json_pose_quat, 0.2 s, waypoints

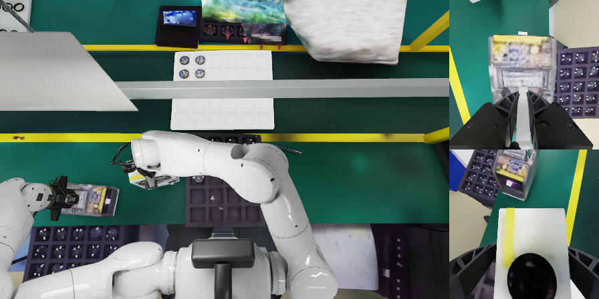R 284 275 207, -10 34 -94, 96 27 0, 88. L 184 555 161, 0 0 -100, -100 7 0, 14. Camera 154 -1 1113, 23 0 -97, 0 -100 0
{"right": {"position": [0.284, 0.275, 0.207], "rotation": [0.143, -0.593, -0.785, -0.108], "gripper": 0.088}, "left": {"position": [0.184, 0.555, 0.161], "rotation": [0.001, 0.681, -0.732, 0.000], "gripper": 0.014}}

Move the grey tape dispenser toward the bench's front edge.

{"right": {"position": [0.290, 0.276, 0.197], "rotation": [0.146, -0.599, -0.779, -0.112], "gripper": 0.047}, "left": {"position": [0.178, 0.566, 0.153], "rotation": [0.002, 0.700, -0.715, -0.004], "gripper": 0.000}}
